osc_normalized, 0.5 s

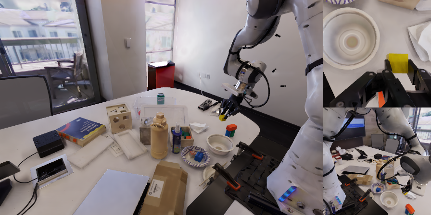R 396 -302 167, 20 37 -91, 91 -41 3, 29. Camera 50 533 655, 65 -60 -47, -67 -74 2

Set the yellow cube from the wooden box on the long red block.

[-0.143, -0.219, -0.080, 0.001, 0.002, 0.009, 1.00]
